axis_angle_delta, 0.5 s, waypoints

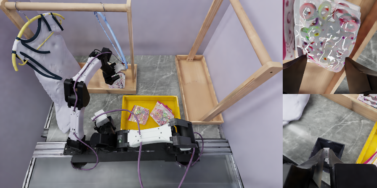R 117 156 172, 81 47 -36, 51 -86 3, 10. L 455 160 85, 11 -30 -95, -96 -28 -2, 72. Camera -123 -39 936, 47 -2 -88, -1 -100 1

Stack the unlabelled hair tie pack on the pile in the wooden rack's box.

right gripper: 0.0
left position: -0.1 -0.8 0.3; rotation: -0.80 0.28 -0.52 2.2; gripper: 6.0
